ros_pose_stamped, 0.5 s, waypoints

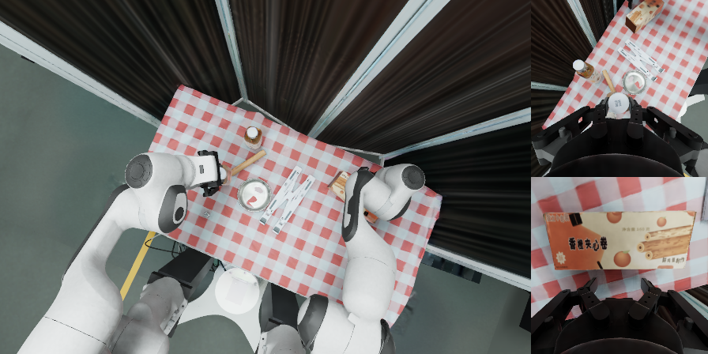R 713 -332 44, -1 0 -100, 31 95 -1, 85. L 524 193 274, 16 -29 -94, -87 -49 0, 38. Camera 531 37 1143, 4 2 -100, 37 -93 0
right_pose: {position: {x: 0.7130, y: -0.3323, z: 0.0438}, orientation: {x: -0.157, y: -0.988, z: 0.003, w: 0.005}}
right_gripper: {position: 0.0848}
left_pose: {position: {x: 0.5236, y: 0.1934, z: 0.2736}, orientation: {x: 0.851, y: -0.496, z: 0.146, w: 0.087}}
left_gripper: {position: 0.0378}

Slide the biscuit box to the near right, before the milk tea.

right_pose: {position: {x: 0.6492, y: -0.3079, z: 0.0377}, orientation: {x: -0.080, y: -0.997, z: 0.001, w: 0.004}}
right_gripper: {position: 0.0850}
left_pose: {position: {x: 0.5236, y: 0.1935, z: 0.2738}, orientation: {x: 0.851, y: -0.496, z: 0.146, w: 0.087}}
left_gripper: {position: 0.0000}
